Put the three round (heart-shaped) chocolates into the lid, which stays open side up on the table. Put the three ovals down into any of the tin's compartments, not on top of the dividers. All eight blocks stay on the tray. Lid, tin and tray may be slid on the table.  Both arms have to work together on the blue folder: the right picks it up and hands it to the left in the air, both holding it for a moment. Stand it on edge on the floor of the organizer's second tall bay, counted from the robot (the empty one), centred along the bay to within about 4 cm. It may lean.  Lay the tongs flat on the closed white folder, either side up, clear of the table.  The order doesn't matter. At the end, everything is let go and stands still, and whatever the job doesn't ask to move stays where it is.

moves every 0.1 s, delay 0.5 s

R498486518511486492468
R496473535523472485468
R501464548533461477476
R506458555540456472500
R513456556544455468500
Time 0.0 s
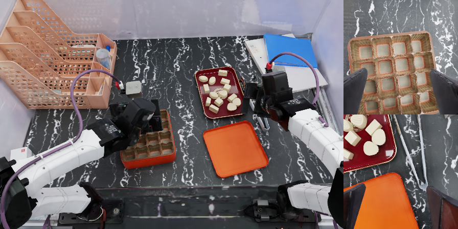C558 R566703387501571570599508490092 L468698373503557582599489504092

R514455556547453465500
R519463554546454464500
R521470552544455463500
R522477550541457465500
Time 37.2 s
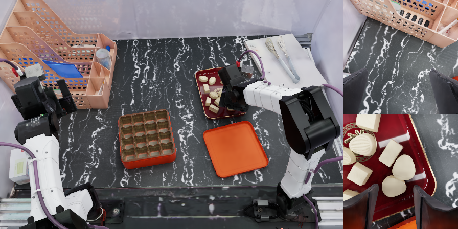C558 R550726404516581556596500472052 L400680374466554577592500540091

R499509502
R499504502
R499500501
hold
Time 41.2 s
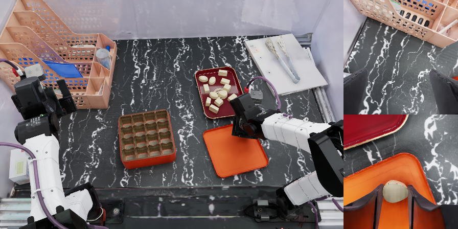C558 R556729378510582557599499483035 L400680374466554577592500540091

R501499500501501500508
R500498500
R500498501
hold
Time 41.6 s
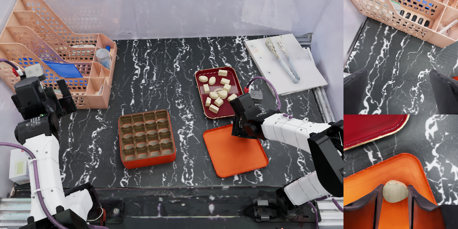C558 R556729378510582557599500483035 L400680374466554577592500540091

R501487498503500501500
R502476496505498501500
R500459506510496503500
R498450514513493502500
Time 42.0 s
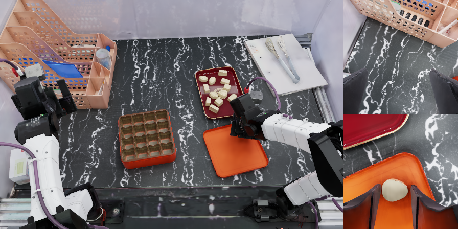C558 R556729378510582557599500483044 L400680374466554577592500540091

R499468534506493496500
R498484553499493491500
R496496571494494489500
R494504575493494489500
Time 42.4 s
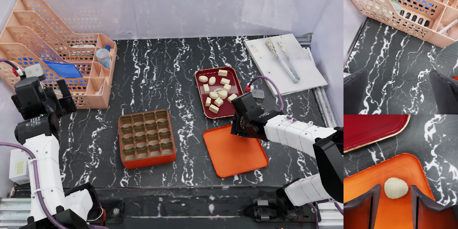C558 R556724378507579561599504483044 L400680374466554577592500540091

R493501563496494492500
R493497552498495495500
R496496530499497497500
R498497516498498499500
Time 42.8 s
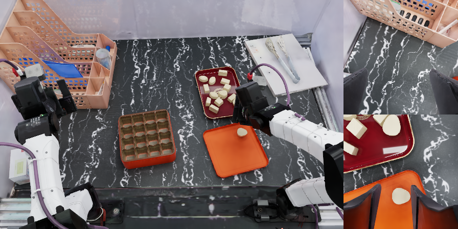C558 R555715385505573568599504488044 L400680374466554577592500540091

R500500506498498499500
R500501504497498499500
R500500505
R500500505
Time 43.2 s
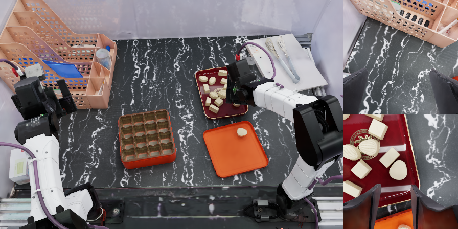C558 R553716406510576565599495491044 L400680374466554577592500540091

R500500504
hold
hold
hold
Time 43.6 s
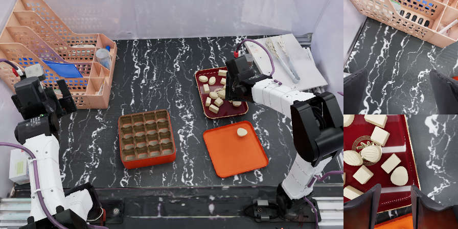C558 R553716409510575565599493492044 L400680374466554577592500540091

hold
hold
hold
R502502501
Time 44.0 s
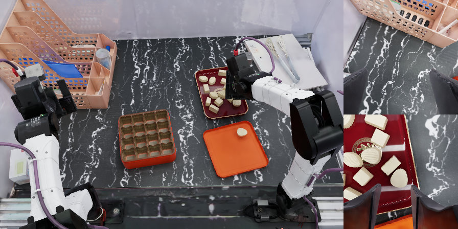C558 R553716410510576564600493493044 L400680374466554577592500540091

R504505502499501500500
R504513502498501499500
R503519502497500499500
R500524501496500498500
R499525502496500498500
R499521502497500499500
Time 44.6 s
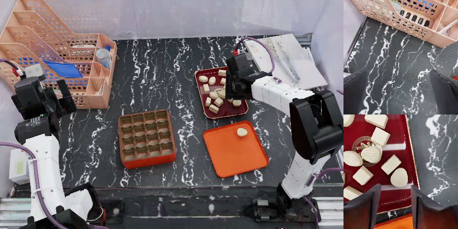C558 R553716410510577563600493493044 L400680374466554577592500540091

R499517503498500499500
R498509504
R498505505
R498502505
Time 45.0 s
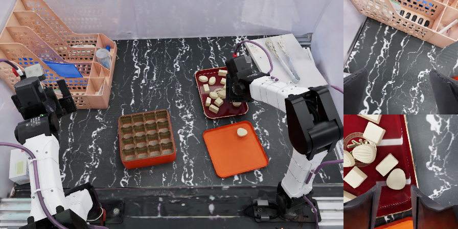C558 R554722409512580559599490493044 L400680374466554577592500540091

R498501505
R499501503
R499501502
R499501502
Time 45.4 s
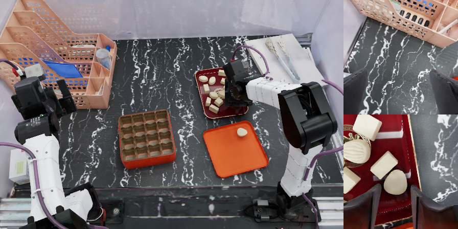C558 R555728409513583554599488494044 L400680374466554577592500540091

R499501502
R499501501
R500502500
R501503499
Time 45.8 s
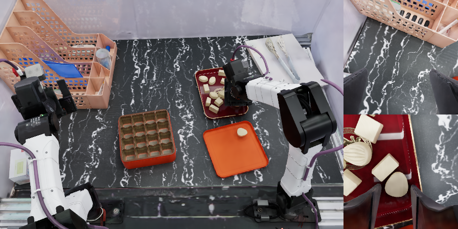C558 R554728409513582555599488494044 L400680374466554577592500540091

R501503497
R501504497
R502504496
R502504496
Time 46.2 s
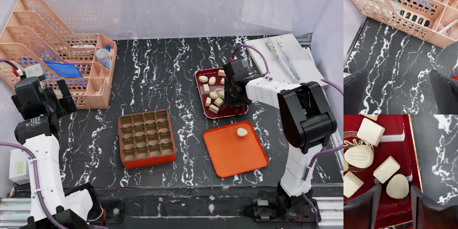C558 R554728410513581557599489494044 L400680374466554577592500540091

R502503497
R501501498
hold
hold
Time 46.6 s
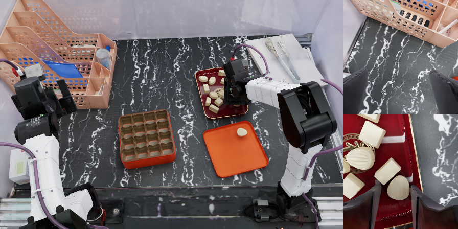C558 R554728411512581558599490493044 L400680374466554577592500540091

R501501499499500499474
R501501499499500499474
R501501499499500499481
R501500499499500500488
R501500499499500500488
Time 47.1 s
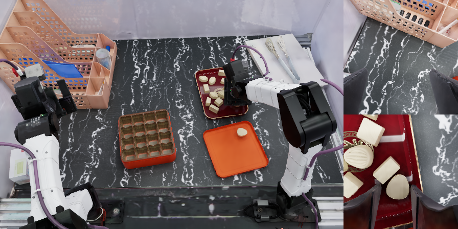C558 R554728410512581557599489494044 L400680374466554577592500540091

R501500499499500500488
R500488497501499500490
R501476496503499501490
R497458492506494502490
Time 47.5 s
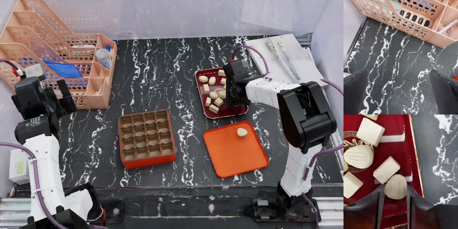C558 R554728410512581557599489494031 L400680374466554577592500540091

R493440488510490504490
R484448467508481504490
R477466446504475502490
R471490427498470500490
R467504421495468498490
R466501435499471501490
R465495449503474503490
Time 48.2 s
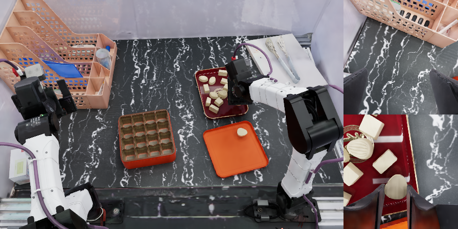C558 R555721408510580560599489497031 L400680374466554577592500540091

R472501468504481505490
R480511481503487504490
R488518492502493504490
R490519498502496504490
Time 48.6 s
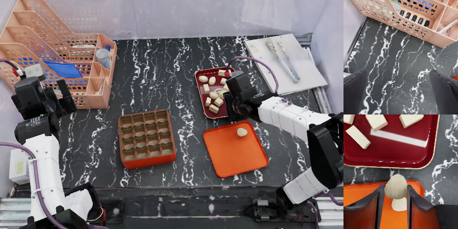C558 R548718387495581559596488524031 L400680374466554577592500540091

R490516501502497504490
R491514501501498503490
R490506502502498504490
R489499503503498504490
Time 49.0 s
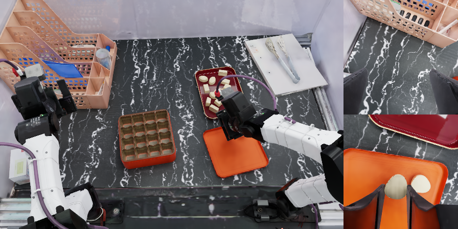C558 R543722374486582556590488541031 L400680374466554577592500540091

R490498502502498504490
R491498501502498504490
R491498502502498504490
R491498501502498504490
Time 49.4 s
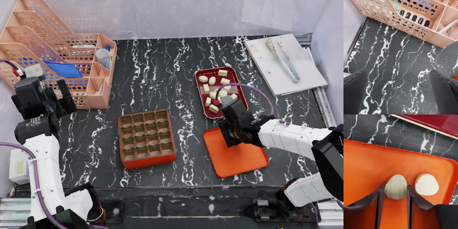C558 R544729372487583554590487542031 L400680374466554577592500540091

R492498501501498503490
R494498500
R496498501
R498498501
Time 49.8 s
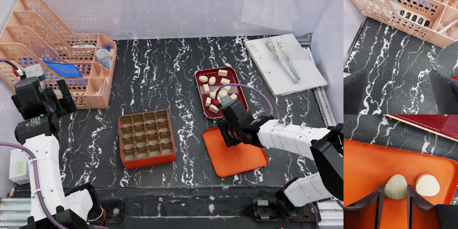C558 R544729373486582555590487542031 L400680374466554577592500540091

R499498501
R500498501
R500498501
R500498501
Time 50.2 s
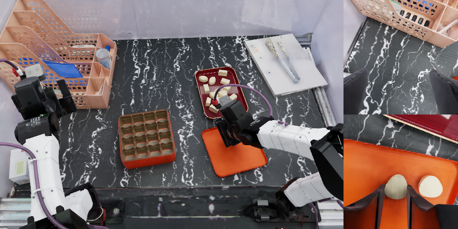C558 R542729373483582555589489544031 L400680374466554577592500540091

R500498501
R500498501
R500498501
R500498501
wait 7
R500499501501500500514
R500499501501500500513
R500499501501500500512
hold
hold
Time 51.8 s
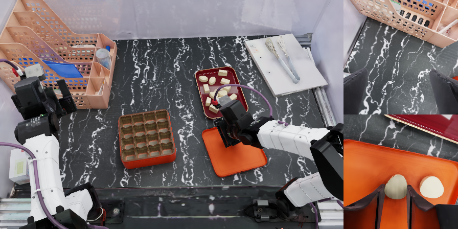C558 R542729373483582555589489544031 L400680374466554577592500540091

hold
R498487498502497502500
R497475495504494504500
R491460502507486507500
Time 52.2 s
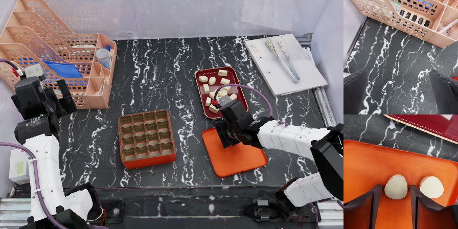C558 R542728373482581555589489544043 L400680374466554577592500540091

R486454508508478507500
R487475529499474501500
R490494548491473495500
R491511560485472491492
R490520559481469490492
R486514561484470493494
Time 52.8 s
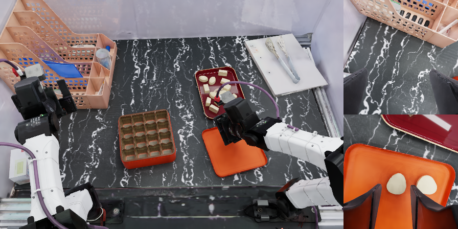C558 R540720374475576560587491548043 L400680374466554577592500540091

R483506568488473496500
R484503562493479499500
R487503552495484500500
R494507523494489500500
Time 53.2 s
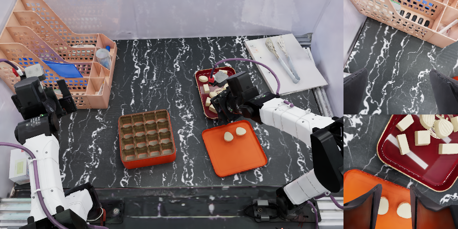C558 R537715391467579552577490564039 L400680374466554577592500540091

R497508505493493501500
R501510492493495501500
R502510490493496501500
R501509493494497502500
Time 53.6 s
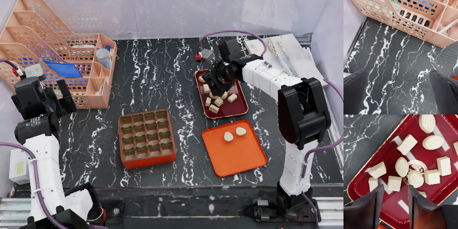C558 R531715417462583541562490578036 L400680374466554577592500540091

R501508494495497502500
R501508496495498502500
R500507498497499501500
R499504499
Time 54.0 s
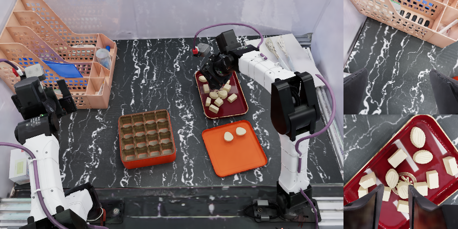C558 R530714422460584538557490581036 L400680374466554577592500540091

hold
R499498500
R499498501
R499498501
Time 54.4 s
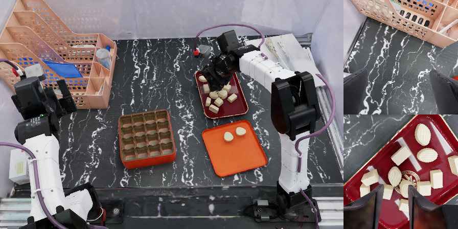C558 R530716421459584534556494583036 L400681374466554577592500540091

R499498501
R500498501
R500498501
R501498501
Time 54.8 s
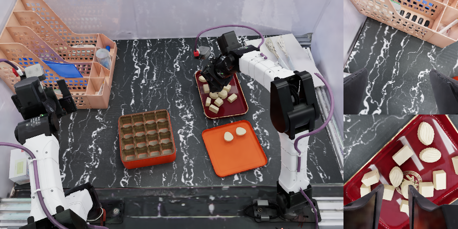C558 R530717420458585532555495583036 L400681374466554577592500540091

R500498501
R501498501
R500498501
R500498501
R500498501
R501498501
R501498501
R501498501
R499509502499500500500
R498519504498500499500
R498527503496500499500
R499535502494500498500
R500536500494500498500
R500531499495500498500
R500522500496500498500
R501519500497500499500
R502518499496501498500
R501515499497500499500
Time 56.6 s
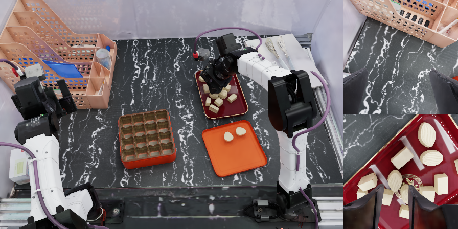C558 R530722421459586531555497583036 L400681374466554577592500540091

R500513498497500499500
R501511499
R501511499
R501511499
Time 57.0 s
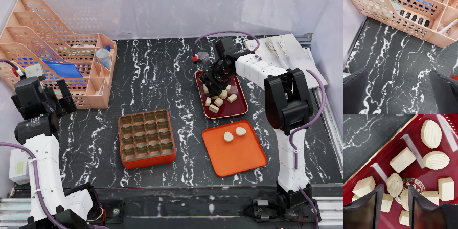C558 R530725421460587529555498583036 L400681374466554577592500540091

R500510498
R500507499
hold
hold
hold
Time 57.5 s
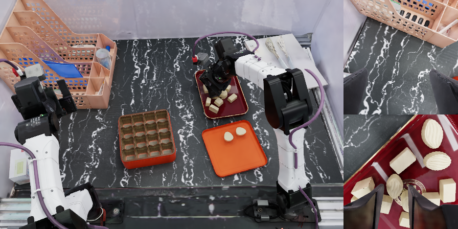C558 R530727421460587528555498583036 L400681374466554577592500540091

R499500500500500500476
R500500499500500500476
R500500499500500500482
R500500499500500500486
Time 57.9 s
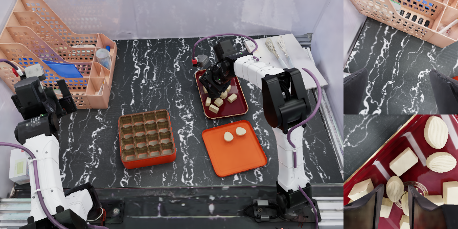C558 R530729421461588527555499583036 L400681374466554577592500540091

R500500499500500500486
R500500499500500500486
R502486497501502500490
R504473495502503500490
